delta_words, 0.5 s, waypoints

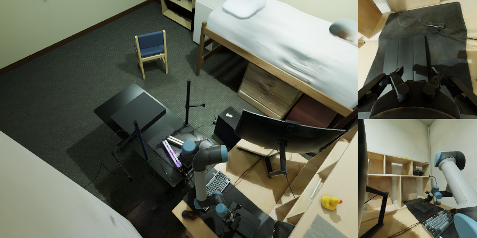R 446 1810 229, 53 82 -21, -62 20 -76, 78. Camera 1871, 0 83 56, 100 0 0

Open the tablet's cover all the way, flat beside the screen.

R right 11 down 12 near 8 tipnear 1 ccw 2 tipleft 1 open 1
